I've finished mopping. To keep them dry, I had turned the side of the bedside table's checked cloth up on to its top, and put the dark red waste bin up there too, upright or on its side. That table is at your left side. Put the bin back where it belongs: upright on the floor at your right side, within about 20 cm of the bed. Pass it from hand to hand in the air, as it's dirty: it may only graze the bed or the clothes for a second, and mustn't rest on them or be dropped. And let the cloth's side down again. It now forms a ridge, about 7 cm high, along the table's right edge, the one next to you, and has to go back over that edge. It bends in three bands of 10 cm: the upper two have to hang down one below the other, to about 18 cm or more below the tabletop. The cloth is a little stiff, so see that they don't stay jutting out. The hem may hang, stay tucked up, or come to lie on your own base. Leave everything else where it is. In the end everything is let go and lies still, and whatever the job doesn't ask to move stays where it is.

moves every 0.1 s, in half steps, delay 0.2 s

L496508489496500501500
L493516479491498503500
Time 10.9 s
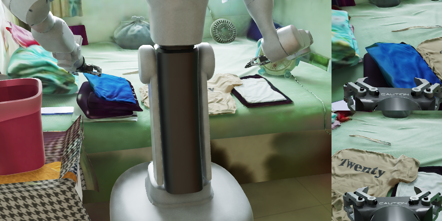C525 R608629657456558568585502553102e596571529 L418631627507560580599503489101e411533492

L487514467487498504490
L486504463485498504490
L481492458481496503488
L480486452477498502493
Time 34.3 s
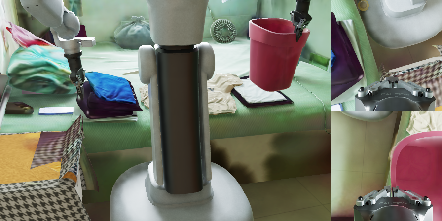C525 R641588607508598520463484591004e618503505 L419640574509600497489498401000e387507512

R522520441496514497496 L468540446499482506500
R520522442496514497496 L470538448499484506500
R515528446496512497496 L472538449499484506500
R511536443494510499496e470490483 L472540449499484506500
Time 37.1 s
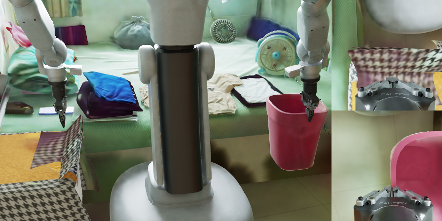C525 R646658559517598505490496599004e604521498 L404659553500600500516500401000e395510501

R488566498504502501496
R488568498504504501496
R491572494504504499496
R489568494e503540519
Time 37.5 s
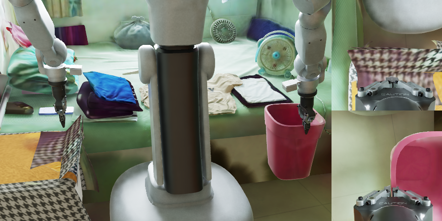C525 R645671559517598508492494599004e605529501 L404659553500600500516500401000e395510501

R489568494502502500496e507540521
R490570496
R488566496502502500496
R488566496
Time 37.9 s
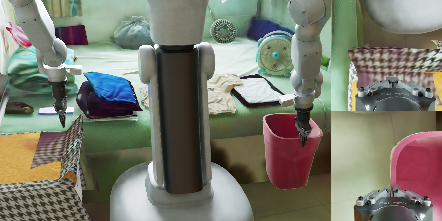C525 R643685558517598510494491599004e605538505 L404659553500600500516500401000e395510501

R487572494502504500496
R488566496
R487566494e499544532
R488570496500502500496e500546538
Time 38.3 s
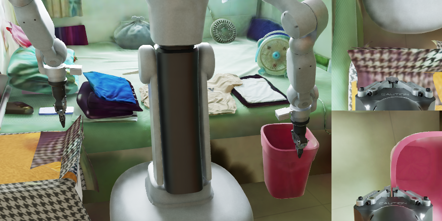C525 R642698558518598511496490599004e603548510 L404659553500600500516500401000e395510501

R486566498
R488560498500504502496
R488554498
R488546498
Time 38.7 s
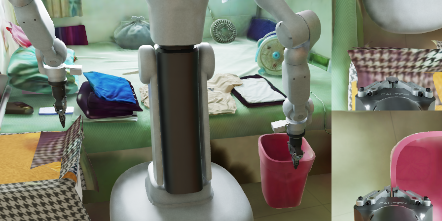C525 R640711557518598511497489599004e602557517 L404659553500600500516500401000e395510501

R488538500498502502496
R492524501
R491520503
R492520501
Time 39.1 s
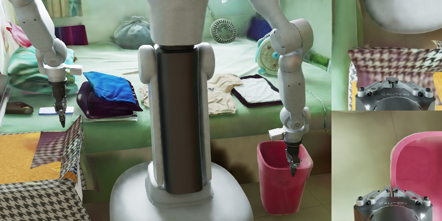C525 R638720557518598510499490599004e600563523 L404659553500600500516500401000e395510501

R490518500e507510517
R491516503e508508515
R497514504500500500496
R497514504
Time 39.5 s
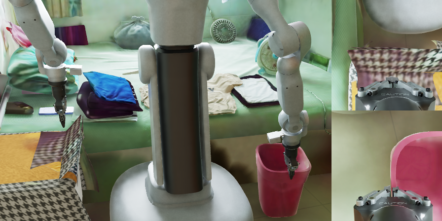C525 R637723557517598510500490600004e600566525 L404659553500600500516500401000e395510501

R495514503
R494510501
R494506501
R496502501
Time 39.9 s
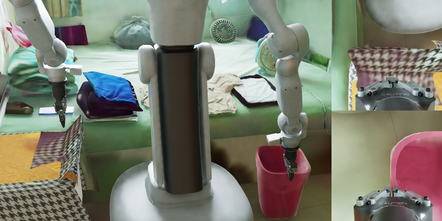C525 R637726557517598510500490600004e600568528 L404659553500600500516500401000e395510501

R496502501
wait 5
R500508502500502502505
R500518500
R500522500
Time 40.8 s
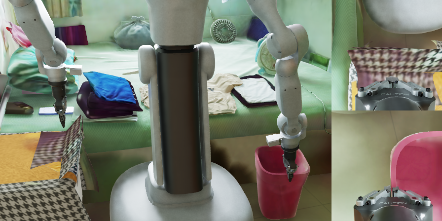C525 R637727557517598510500490600004e599569529 L404659553500600500516500401000e395510501

R500522498
R499512496498500500536
R494504497498500500536
R491480492498500500540
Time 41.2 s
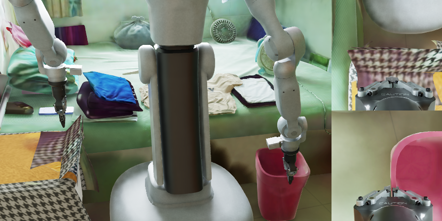C525 R637730558517598510501490599008e599571532 L404659553500600500516500401000e395510501

R491460490500500502529
R489434490500500502528
R489418492500500500518
R488412498502498500518e527424434
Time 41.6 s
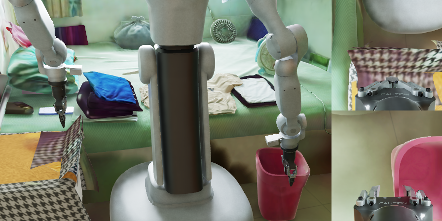C525 R635725557517598509501491600057e600567527 L404659553500600500516500401000e395510501

R486412498502500500512e527422444
R487426496500498500513
R487440496500498502507
R496466499
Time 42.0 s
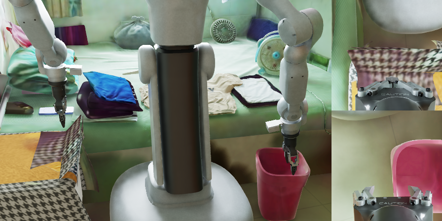C525 R633708556517598510501490600079e604553515 L404659553500600500516500401000e395510501

R502488500
hold
hold
hold
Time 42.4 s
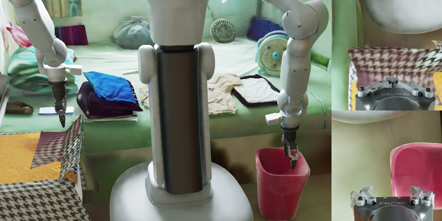C525 R632703556517598510500490599084e605548511 L404659553500600500516500401000e395510501

hold
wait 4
L510516502
L520530503
L532536503
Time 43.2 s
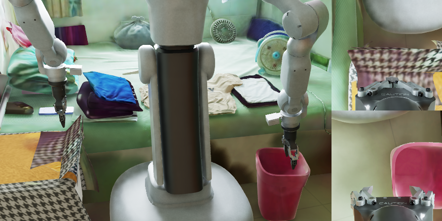C525 R632702556517598510500490600084e605548511 L405659553500600500516500401000e395511501

L542534505
L554528507
L558522507
L563520508
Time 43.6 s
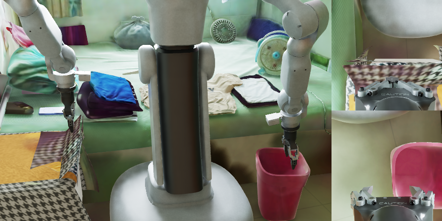C525 R632702555517598510500490600084e605548511 L412666554500600500516500401000e395519502

L563522510
L560528508
L556532507
L548540504
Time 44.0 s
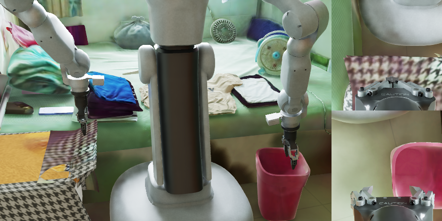C525 R632702555517598510500490600084e605548511 L424670556500600500516500401000e399528502

L542546503499500504500
L532554501497500506500e552568490
L529558499497498506500e559568489
L512562498499498508500
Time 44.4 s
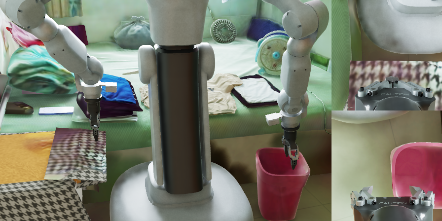C525 R632702555517598510500490600084e605548511 L434679558498600500515501401000e405540501

L503564494497500508500
L485564493497500508500
L475562492499500506500e538538502
L467552489e533528499
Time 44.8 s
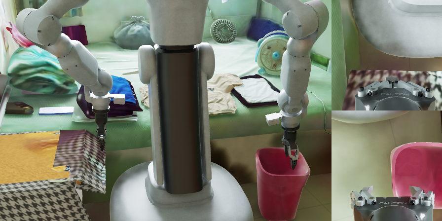C525 R632702555517598510500490600084e605548511 L438691559494600499516500401000e415552501

L465542488497498504500
L476502496
L496468497
L504444499500500498500
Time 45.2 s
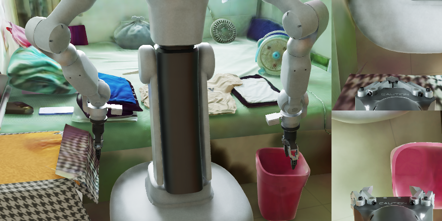C525 R632702555517598510500490600084e605548511 L433699558492600498516500401000e419556502

L502434502503500496500
L493428503503500496500e482450473
L490428500501502494500e484446473
L479432503
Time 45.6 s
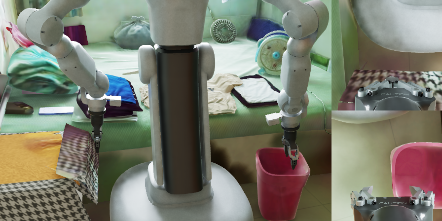C525 R632702555517598510500490600084e605548511 L433689557493600499517500401000e415549499

L469436501503500496500
L462442496
L450446496503500496500
L446450495
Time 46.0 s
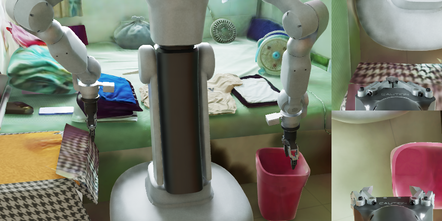C525 R632702555517598510500490600084e605548511 L429675556497600499517500401000e411538495

L442454493500502498500
L440462494
L432468495
L431476491
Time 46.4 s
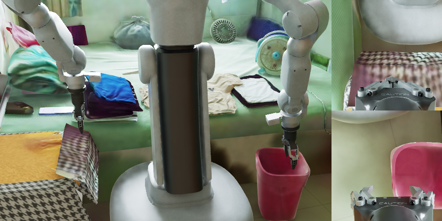C525 R632702555517598510500490600084e605548511 L419665555500600500516500401000e405525494

L427482486
L427496486
L427508486
L441530486
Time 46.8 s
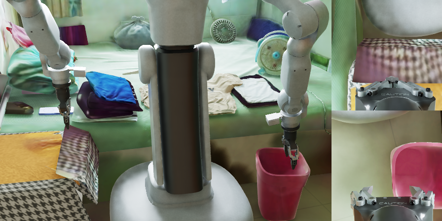C525 R632702555517598510500490600084e605548511 L406661554501600500516500401000e403518494

L453548488
L485550493
L507544497
L538526502e499520508
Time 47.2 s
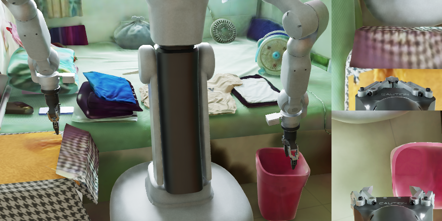C525 R632702555517598510500490600084e605548511 L397667552500600500516500401000e402521496

L556510507e502512502
L569500513
L572500516
L575500514
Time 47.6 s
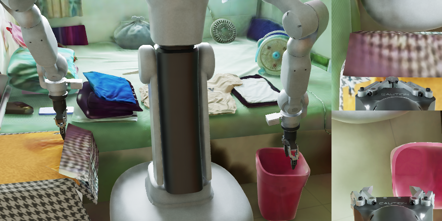C525 R632702555517598510500490600084e605548511 L405672553499600500516500401000e402526497

L575500514
L569510513
L565522513
L555538509
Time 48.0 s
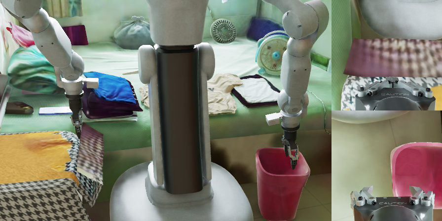C525 R632702555517598510500490600084e605548511 L419672555500600500516500401000e405531496

L548550506
L535558500
L529562499
L520566499
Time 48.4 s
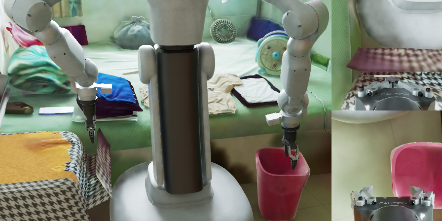C525 R632702555517598510500490600084e605548511 L431680558500600501516500401000e410541497

L519566497
L515524496500500502522
L513484496500500502522
L512434500500500500540
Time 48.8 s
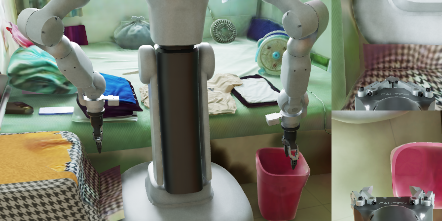C525 R632702555517598510500490600084e605548511 L436692559500600500516500401002e416550499

L512400504500500500540
L513400508502500500540
L514414510502502498540
L508452503500502498527
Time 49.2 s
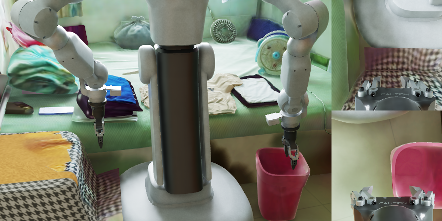C525 R632702555517598510500490600084e605548511 L438679558499600500517500401051e413544496

L501484504500500500513e505494493
Le509502493
hold
hold
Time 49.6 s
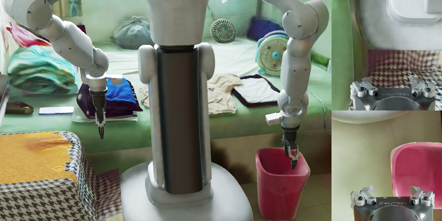C525 R632702555517598510500490600084e605548511 L440670559500600500516500401085e411538495

hold
hold
hold
hold
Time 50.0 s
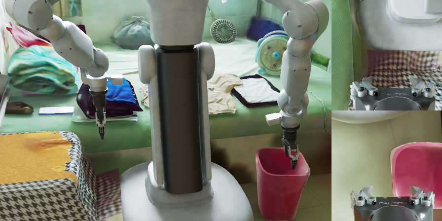C525 R632702555517598510500490600084e605548511 L440670559500600500516500401085e411538495

hold
hold
hold
hold
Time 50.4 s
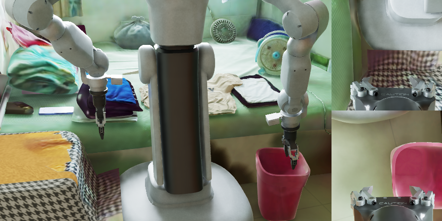C525 R632702555517598510500490600084e605548511 L440670559500600500516500401085e411538495

hold
hold
hold
hold
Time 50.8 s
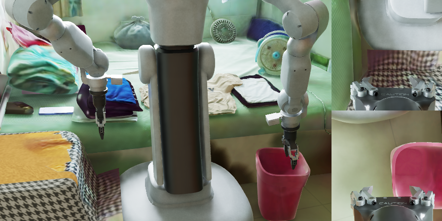C525 R632702555517598510500490600084e605548511 L440670559500600500516500401085e411538495

hold
hold
hold
hold
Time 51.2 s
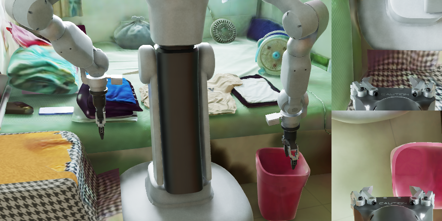C525 R632702555517598510500490600084e605548511 L440670559500600500516500401085e411538495

done
